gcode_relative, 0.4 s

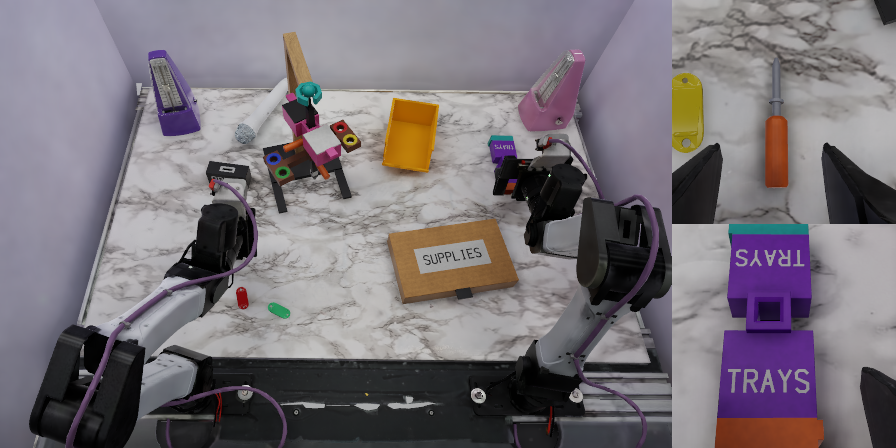R 464 -355 71, 97 0 -24, 0 -100 1, 84. L 306 247 70, 85 -3 -52, -4 -100 -1, 44. Camera -175 60 936, 50 -1 -87, 0 -100 1

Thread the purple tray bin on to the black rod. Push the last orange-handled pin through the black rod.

T1 G91 G1 X-2.4 Y-0.1 Z-25.3 A-0.1 B0.0 C-0.2 S84.0
T2 G91 G1 X-1.4 Y0.0 Z-25.6 A0.0 B0.1 C-0.2 S43.2
